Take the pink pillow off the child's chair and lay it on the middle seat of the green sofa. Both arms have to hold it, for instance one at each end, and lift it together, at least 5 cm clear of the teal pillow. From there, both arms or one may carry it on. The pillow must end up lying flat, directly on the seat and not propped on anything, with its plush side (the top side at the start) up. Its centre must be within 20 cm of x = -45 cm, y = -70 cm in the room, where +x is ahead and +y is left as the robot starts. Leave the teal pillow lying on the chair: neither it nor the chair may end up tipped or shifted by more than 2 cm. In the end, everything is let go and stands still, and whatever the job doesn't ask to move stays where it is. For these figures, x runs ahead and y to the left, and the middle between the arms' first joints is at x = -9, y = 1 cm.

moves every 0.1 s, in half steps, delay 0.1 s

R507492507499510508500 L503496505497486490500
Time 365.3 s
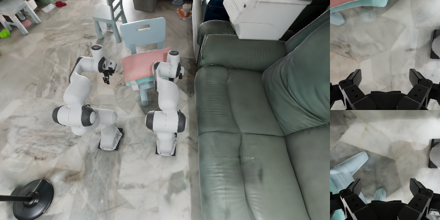C559 R517776473497600500489499401085e506703354 L391773486498600504491504400085e382704365

R514482516496522516500 L507494509494474481500
R521478521495524520500 L506492513493470477500
R519480523494524517500 L510492514493470479500
R513482520496524516500 L513492512493470477500
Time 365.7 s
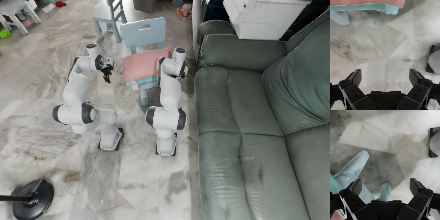C559 R520773476486599499475496403085e507701359 L393772488511599501511500401085e382703367

R513480520496524518500 L509492511493470477500
R515480522496524518500 L507492511493470477500
R515482522494524517500 L509492511493470479500
R513482524496524518500 L511492512493470479500
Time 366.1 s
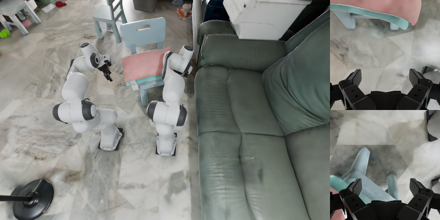C559 R523769480474596500458488410085e508699365 L394770491527596501533492406085e382702370

R511484522496522518500 L510492514493470477500
R513484522496524518500 L508492513493470477500
R511484524496524518500 L508492513495470477500
R511484526496524518500 L510494514495470479500
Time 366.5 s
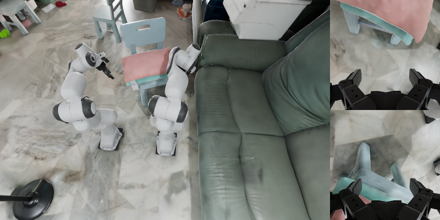C559 R525765485462592503444480420085e509697370 L396768493543590505552480417085e382701371

R511486524496524518500 L510494514495470477500
R511488526496524518500 L509492511495470477500
R509488525496524518500 L509492511495470477500
R506488527496522518500 L509492511495470479500
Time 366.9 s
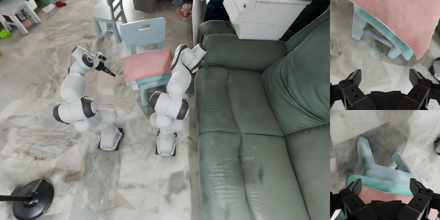C559 R528763490451587509433469432085e511696375 L398767496555582512565467432085e383701370

R506486527496524518500 L511492512495470479500
R508488527496524518500 L509492511495470477500
R508490527498524518500 L509492511493470477500
R506490529498524518500 L506494513493470477500
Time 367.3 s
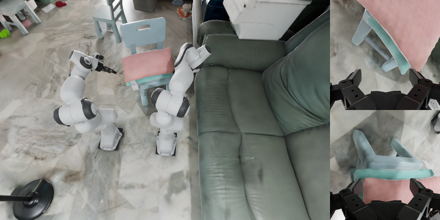C559 R529760496442580516427458446085e512695379 L400765499564573522572452449085e383703368

R506492529496524518500 L508492513495470479500
R504492531496524518500 L509492511495468479500
R506492531496524518500 L511492510495468479500
R504494531496524518500 L511494512495470479500
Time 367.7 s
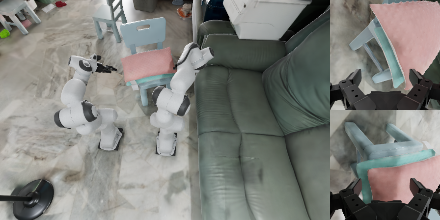C559 R530758502436572525425447461085e513695382 L401763501569564535573438469085e384704364

R504494531498524518500 L508494513495470477500
R502496533498524516500 L506492513495468477500
R502496531496524516500 L509492511495468479500
R500496532496526518500 L511494512495470479500
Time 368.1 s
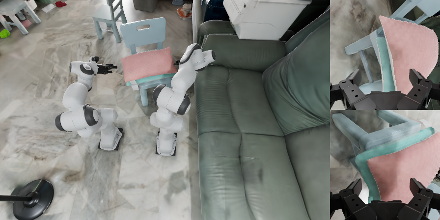C559 R530756508432565535427436477085e514695383 L402761504569554548566426489085e386707360

R499496534496526518500 L508492513495470479500
R499500534498524516500 L506494513495468479500
R499498534498524516500 L509492511495468479500
R498500532496522516500 L509494509495472479500
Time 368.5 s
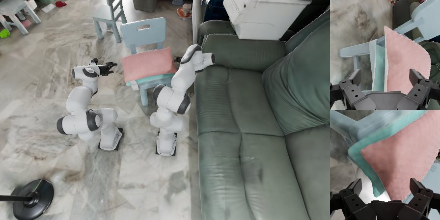C559 R530755515432557546433426492085e514695384 L403759507564546562553416507085e388710355

R496500526496518514500 L509494511496478483500
R499500524499516510500 L507494509496482487500
R500500512499508506500 L503498505497490494500
R499502510499506504500 L502498502499492494500
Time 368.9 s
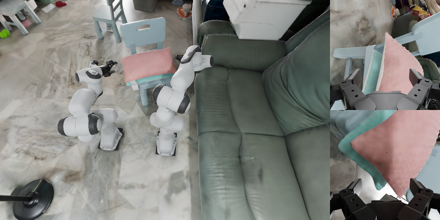C559 R530755520434552554439421502085e513695385 L405758509559541570542411517085e389712353

R498498512499510506500 L501496504499488492500
R500500516499512508500 L505496505499486492500e513506494
R496502516497510508500 L508496503497486490500e513506494
R498500514497510506500 L503498505497488492500
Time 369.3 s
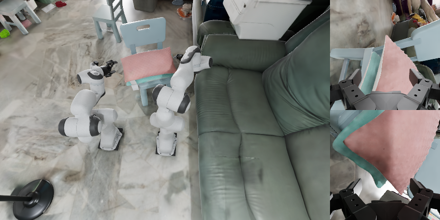C559 R529755522435549558443418507085e513695385 L405758510555538574535409521085e390713352

R499502510 L500500502499494496500
R499502504
hold
hold
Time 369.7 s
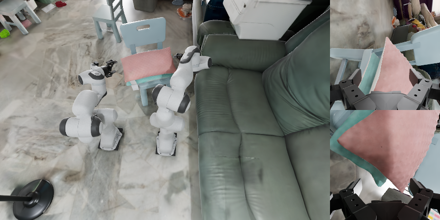C559 R529755524436549559445417509085e513695385 L405758510553538576531408524085e391713351

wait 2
R485512506504496503500 L527512492504500499500
R470524512505492505500 L553522485507500495500
R464532515503490506500 L559530482507498495500
R483516510502496502500 L527514492
R487504506504496503500 L522504501504498501500
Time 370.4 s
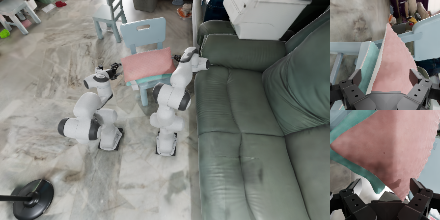C559 R524760526432546557447415505085e514695388 L414762507555533577528406520085e389714350

R481502506504496503500 L528504502504500499500
R477510507501494504500 L536510501504498499500
R483508508502496502500 L524508501502498498500
R491502505 L516502502e488490511
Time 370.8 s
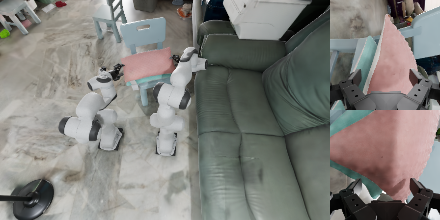C559 R520760527429543556449414502085e514695390 L420763507555530578527405518085e389714350

R491502505502498502500 L514502504502500500500e486488512
R489502505 L515502506
R487504504502496502500 L515500506502500498500
R489502505 L513500506
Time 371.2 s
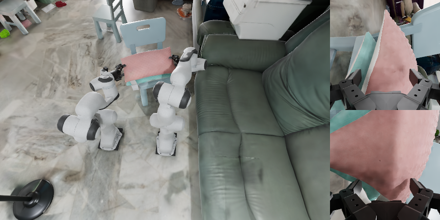C559 R518761527428542555450413500085e514695391 L423763507555529578527405517085e388713351

R489500505 L516500504
R494500503 L511500506502500498500
R494500501 L505498505
R496500501 L502498502e491494507
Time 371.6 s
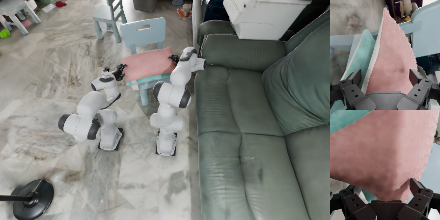C559 R517761528427541555450413499085e514695392 L425764508555528579526405516085e389712352

R496500499500498500460 L504498503500500500460e485494508
R496500499500498500460 L504498503500500500460
R496500499500498500460 L506498503500500500460
R496504499500498500460 L506496501500500500460
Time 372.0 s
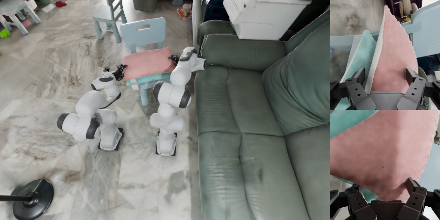C559 R517760528427541555450413499068e514695392 L425764508554528579526405516067e388711353

R492508497500498500460 L510496499500502500460
R488510496500496500460 L516494498500504500460
R486508496500496498460 L516496498500504500460
R486508496500496498460 L516496498500504500460
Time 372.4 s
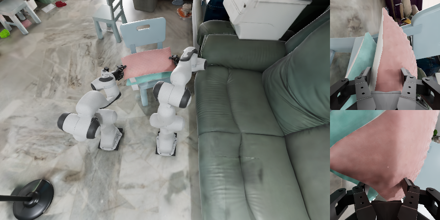C559 R518760529427540556451413499057e515695392 L424764508553528580526405516050e388711353

R486506496 L516496498500504500460
R486506496 L516496498
R486506496 L516496498
R486506496 L516496498
R486476496 L516466498
R484446496 L518436498
R487408490 L519400493
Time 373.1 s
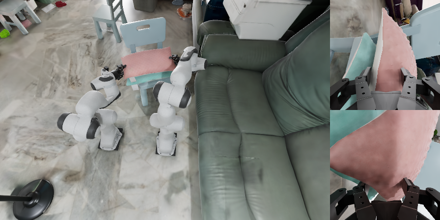C559 R518757529428540556451413499056e514695391 L424760509553528580526405516049e387712353

R490398485 L524392487
R504400482 L539392483
R519404482 L553398483
R530424458498506500490 L557416496500516500490e478492511
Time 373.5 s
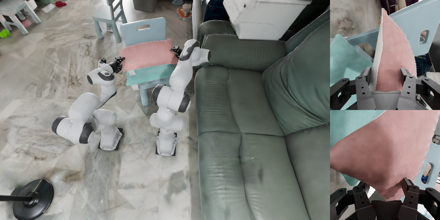C559 R521735527428540556451413499056e513695384 L427739507553528580526405516049e379715349

R531438436498518500490 L553432509500526500490e480476530
R524462427498520500490 L547458510498528500490
R519476438498514500490 L548472504500522500490
R515488450498508500490 L549482495500518500490
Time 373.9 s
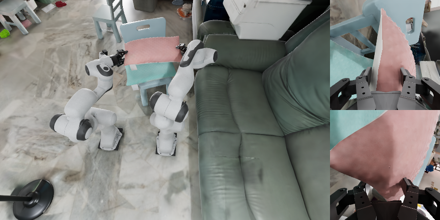C559 R531723516436540566451413506055e509697371 L435726508564528572527405513048e377713352

R517488446500510500490 L553482493500520500490
R518484440500512500490 L556480491502520500490
R515488446500510500490 L554484491500518500490
R500494470 L538490491500512500490
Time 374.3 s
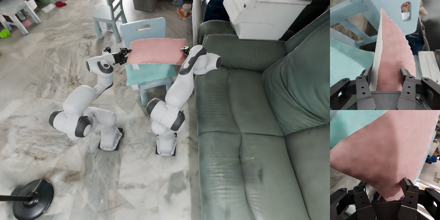C559 R540720504444540572452413511055e505700362 L442723508571527564528405509048e376710356

R495496477498502500490 L533492492500510500490
R495498475498502500490 L536494491500512500490
R500496470498504500490 L540490489502512500490
R495496477 L534490490502510500490
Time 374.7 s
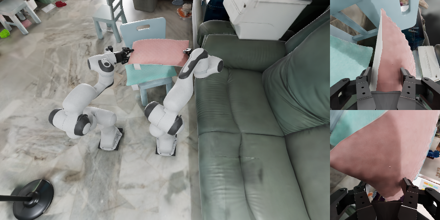C559 R543719499448540575453413514054e502702358 L446722507575528561529405508048e375709358

R490498485498498500490 L530494490502508500490
R490498486500500500490 L529494492500508500490
R490498485 L528494490502508500490
R488500486 L527496492500508500490
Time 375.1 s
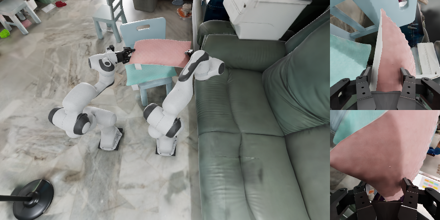C559 R546718495450540577453413515054e501703355 L449721507576528559529405507048e375708359

R487498488498498500490 L527496492500508500490
R487496488 L527494492500508500490
R483496492 L521494491502506500490
R480500497 L519496491
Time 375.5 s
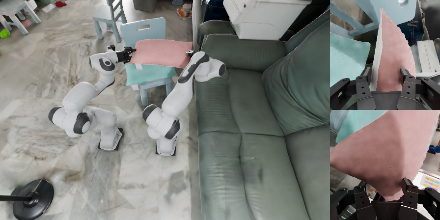C559 R547718493451540578453413516054e500704354 L451721507577528557529405507048e375707360

R480502499 L517498492
R480500499 L517498492
R480500499 L517498492
R480500501 L517498490
R480500501 L517498490
R480500501 L517498490
R497496475500502500490 L538494485500512500490
R513494451500508500490 L557490482500518500490
R521490436500512500490 L567488479502520500490
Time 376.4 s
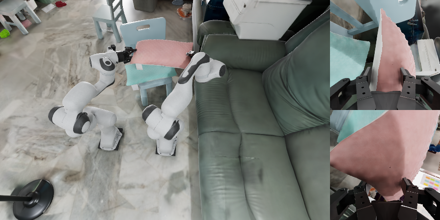C559 R549718490454540579454413517054e498705353 L453721506579528554529405506048e375707361

R514492441498510500490 L563490480502518500490
R512494445498508500490 L562494478500518500490
R514496443498508502490 L563492478502518500490
R514494443500508502490 L566492475502518500490
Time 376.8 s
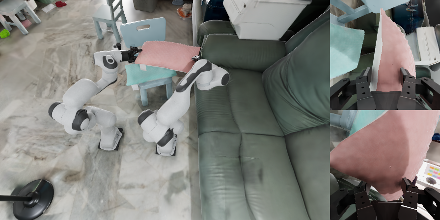C559 R557716477463541584456413523054e491710347 L463719503585528545530405503048e374705365

R514496443498508500490 L566494475502518500490
R512494445498508500490 L566492475502518500490
R512494445498508500490 L566492473502518500490
R512496445500508502490 L567494469502518500490
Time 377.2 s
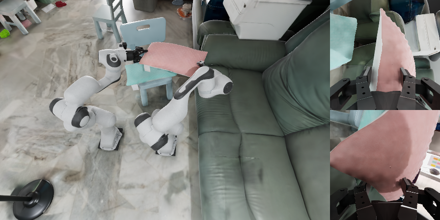C559 R565715464471541587458413527054e485714344 L474718500589528537530405500048e375702370

R512498445500508502490 L567494469502518500490
R512496445498508502490 L567494467500518500490
R511494447498508502490 L567494465500516500490
R511494447498508500490 L567494465500516500490
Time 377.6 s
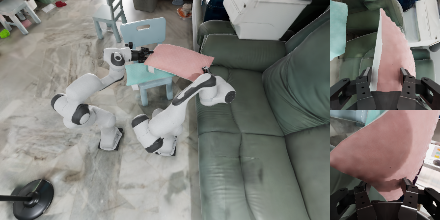C559 R572714451480541589462413531054e480717343 L484717496592528528530405497048e376700374

R512496445500508500490 L568494463502518500490
R510496445500508502490 L570496463502518500490
R511496447500506502490 L568494461502516500490
R509494447498506502490 L568496459500516500490
